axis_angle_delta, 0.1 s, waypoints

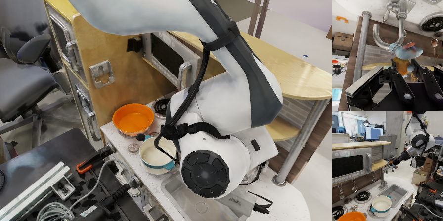R 620 -106 253, 73 29 -63, -39 92 -4, 35. Camera 211 -333 777, 43 58 -69, 81 -59 0

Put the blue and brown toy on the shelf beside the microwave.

position: 1.6 1.3 6.0; rotation: 0.47 -0.88 -0.05 9.8; gripper: 0.0
